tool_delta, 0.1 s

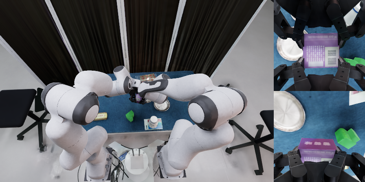R 24 958 568, -45 89 9, -22 -1 -98, 60. L -11 958 576, 33 94 -8, -22 0 -97, 59. Camera 1102, -1 83 56, 100 1 0

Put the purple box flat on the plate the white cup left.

R503500500500501500485 L502500500500500500526
